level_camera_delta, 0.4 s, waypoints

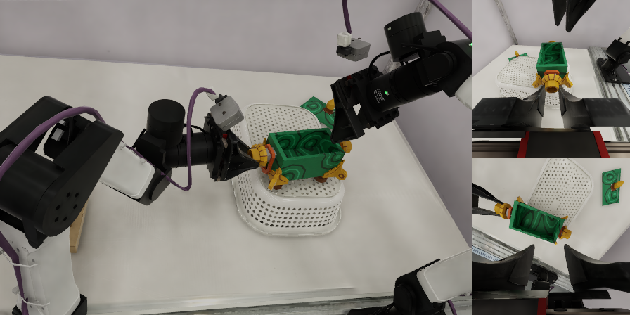R 301 484 581, -36 82 44, 77 1 63, 67. L 136 562 554, 94 1 33, 33 0 -94, 29. Camera 731, 14 71 69, 98 -19 0

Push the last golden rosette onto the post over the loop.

R500500500500500499499 L507500502500500500471
